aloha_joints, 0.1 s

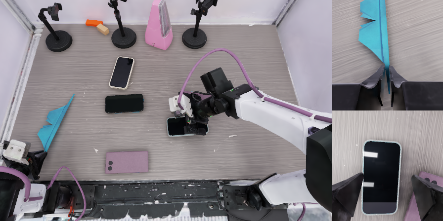R joints 26 93 50 -26 -39 -65, 249 -90 55, -4 68 -73, 99 13 7, 85. L joints 88 73 18 -53 60 116, 134 395 39, 86 -18 -48, -25 -96 -10, 8. Camera 15 -13 709, 38 -1 -92, 0 -100 1
[1.534, 1.272, 0.321, -0.931, 1.055, 2.031, 0.09, 0.455, 1.615, 0.867, -0.454, -0.674, -1.131, 0.99]

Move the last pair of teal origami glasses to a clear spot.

[1.508, 1.125, 0.444, -1.235, 1.055, 2.024, 0.02, 0.455, 1.612, 0.869, -0.477, -0.651, -1.131, 1.00]
